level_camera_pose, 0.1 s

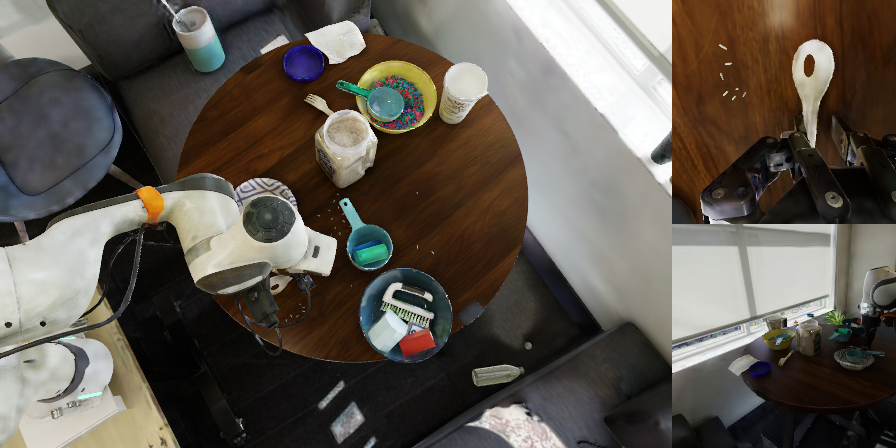R -83 952 198, 1 100 0, -54 0 84, 31. Camera 968, 0 96 29, 100 0 0
R479738299501600500446500584031

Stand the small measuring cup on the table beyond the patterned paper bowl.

R478730302501600500446501584030
